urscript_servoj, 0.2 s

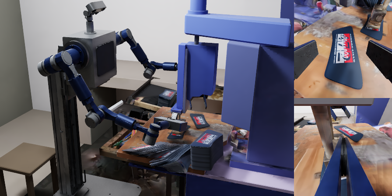R joints -64 97 99 -51 65 79 -102, 530 -2 79, 16 94 -29, 99 -17 0, 0. L joints -114 -66 107 -76 -80 65 67, 573 281 71, 35 -77 -52, -91 -41 -1, 86. Camera 949 -1676 846, -32 88 -34, 94 34 0
servoj([-1.1222, 1.6847, 1.7242, -0.8843, 1.1413, 1.3858, -1.7797]) # right
rq_move(255) # right
servoj([-1.9896, -1.1470, 1.8598, -1.3331, -1.3995, 1.1316, 1.1770]) # left
rq_move(1) # left

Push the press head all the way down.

servoj([-1.1193, 1.6826, 1.7131, -0.8862, 1.1188, 1.3768, -1.7596]) # right
servoj([-1.9941, -1.1517, 1.8690, -1.3270, -1.3931, 1.1325, 1.1706]) # left
rq_move(0) # left
